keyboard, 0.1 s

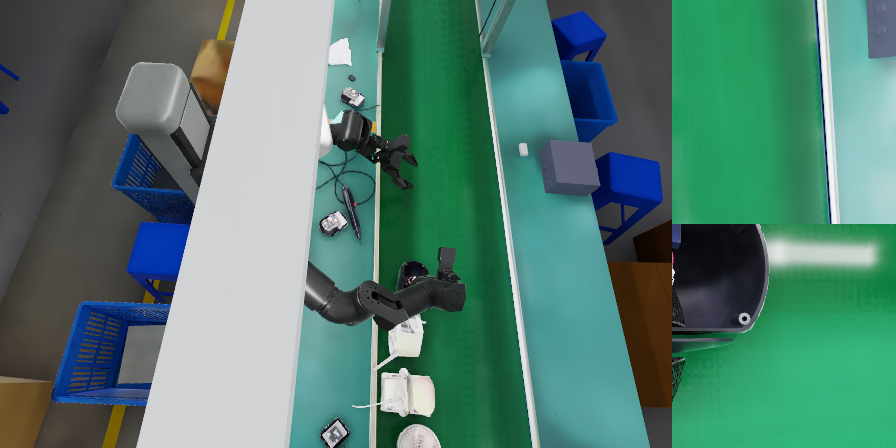R 327 1299 332, -3 93 38, 99 7 -10, 18. L 314 1230 718, 79 58 -19, -23 -1 -97, 92. Camera 1368, 0 92 39, 100 0 0

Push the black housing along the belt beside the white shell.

R> f2 x18
